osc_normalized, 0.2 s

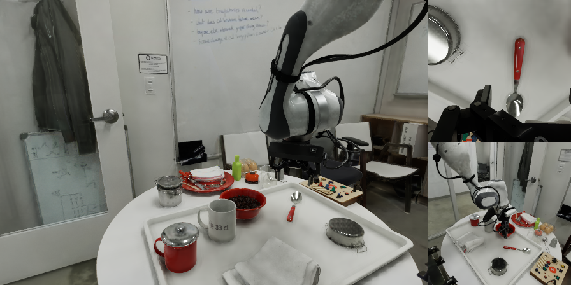R 588 -51 142, 13 -18 -97, 82 57 0, 84. Camera 127 475 446, 86 -45 -25, -47 -88 -1

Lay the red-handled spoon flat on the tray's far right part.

[0.000, 0.003, 0.006, 0.000, 0.000, 0.000, -1.00]
